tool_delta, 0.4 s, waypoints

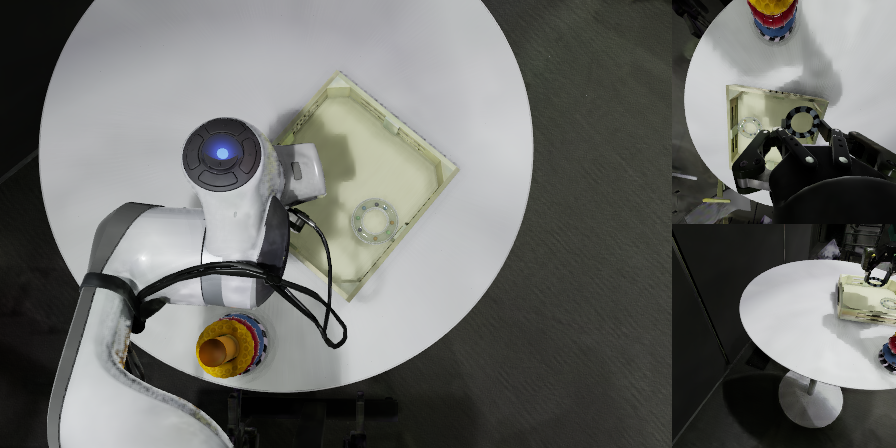R -102 800 119, -1 100 1, -85 -1 53, 61. Camera 963, 0 99 12, 100 0 0

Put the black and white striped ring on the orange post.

R634463427503500481460
